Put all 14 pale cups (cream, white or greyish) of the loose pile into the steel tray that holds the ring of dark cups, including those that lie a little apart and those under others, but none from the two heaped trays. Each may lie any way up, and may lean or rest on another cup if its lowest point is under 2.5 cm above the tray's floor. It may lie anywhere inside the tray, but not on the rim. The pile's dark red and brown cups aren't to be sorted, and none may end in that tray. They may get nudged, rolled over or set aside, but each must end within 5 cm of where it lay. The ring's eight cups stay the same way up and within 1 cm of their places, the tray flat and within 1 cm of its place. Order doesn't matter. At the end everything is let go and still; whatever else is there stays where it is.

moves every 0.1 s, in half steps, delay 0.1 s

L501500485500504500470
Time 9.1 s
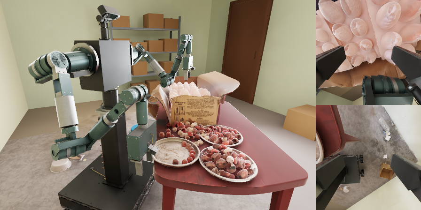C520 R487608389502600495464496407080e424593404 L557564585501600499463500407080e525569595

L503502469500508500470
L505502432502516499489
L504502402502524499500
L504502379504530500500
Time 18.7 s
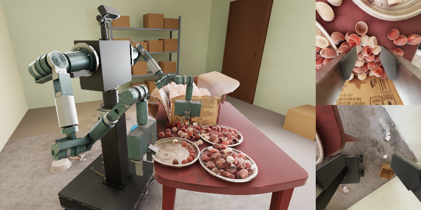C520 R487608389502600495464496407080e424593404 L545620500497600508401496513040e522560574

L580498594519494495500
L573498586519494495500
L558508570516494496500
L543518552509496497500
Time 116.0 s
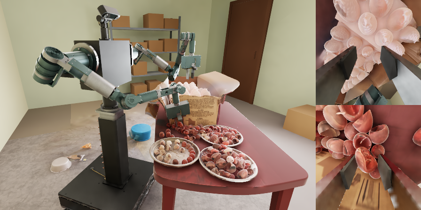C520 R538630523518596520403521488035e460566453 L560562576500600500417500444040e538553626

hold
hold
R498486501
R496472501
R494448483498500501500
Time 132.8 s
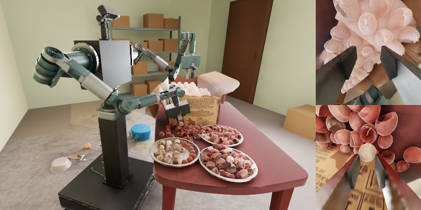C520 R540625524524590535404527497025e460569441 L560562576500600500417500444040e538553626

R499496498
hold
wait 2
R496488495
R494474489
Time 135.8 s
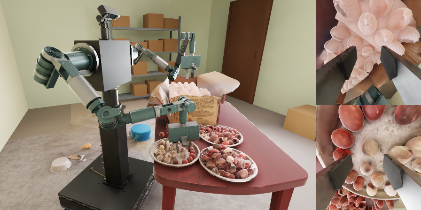C520 R533633450506600508401506492052e454568406 L560562576500600500417500444040e538553626

R499446513500506500500
R500424530500514500500
R505448577502528499500
R509480616504542500500
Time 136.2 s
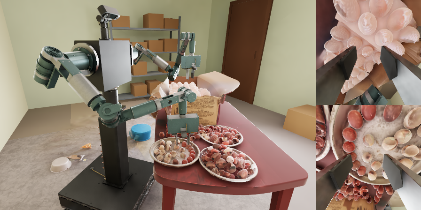C520 R533622455506600507400506502052e456566409 L560562576500600500417500444040e538553626

R506494632507544502500e517518604
R506496636506544500500e514514612
R504496637507542502500
R505496624505540502500
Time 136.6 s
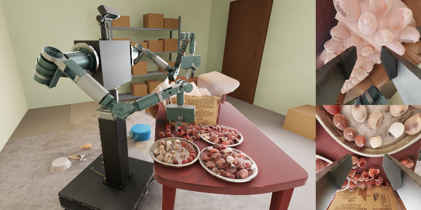C520 R535620485508599509408504539052e460568430 L560562576500600500417500444040e538553626

R505510599504532500500
R503522571504522500500
R501526538503510501500
R501522515
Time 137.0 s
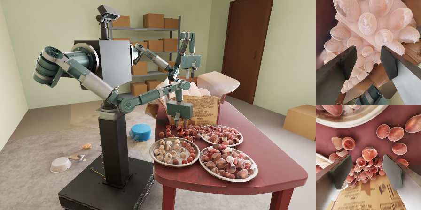C520 R536623500510599510416502554052e461566443 L560562576500600500417500444040e538553626

R503512501
hold
hold
hold
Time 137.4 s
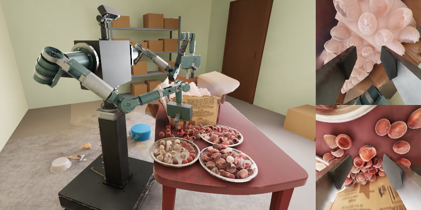C520 R536625501509599511416502554052e461567444 L560562576500600500417500444040e538553626

R501512502
R503524501
R503530501
R501534504
R501530504
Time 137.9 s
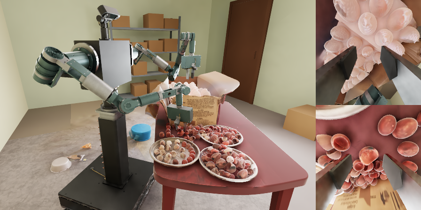C520 R537630501510599511416502554052e460568445 L560562576500600500417500444040e538553626

R501526502
R501520502
R501518502
R500508500
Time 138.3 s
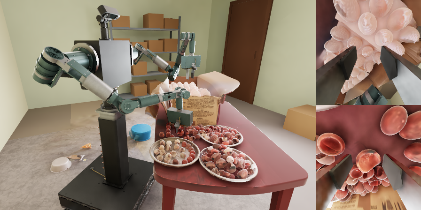C520 R537636502510599511416502554052e460568446 L560562576500600500417500444040e538553626

hold
hold
hold
R500500500500502500495
R500500500500500500495
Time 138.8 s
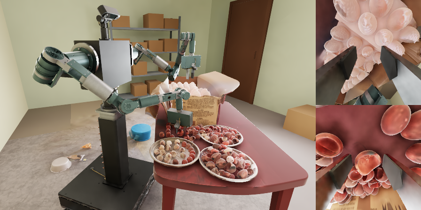C520 R537636502509599511416502555050e460568446 L560562576500600500417500444040e538553626

R500500500500500500493
R500500500500500500493
R500500500500500500493
R500500500500500500493
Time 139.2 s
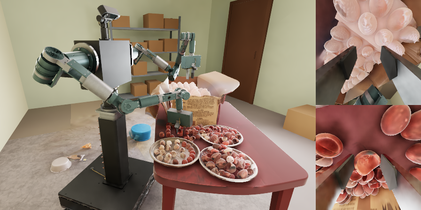C520 R537636502509599511416502554043e460568446 L560562576500600500417500444040e538553626

R500500500500500500493
R500500500500500500495
R500500500500500500495
R500500500500500500507
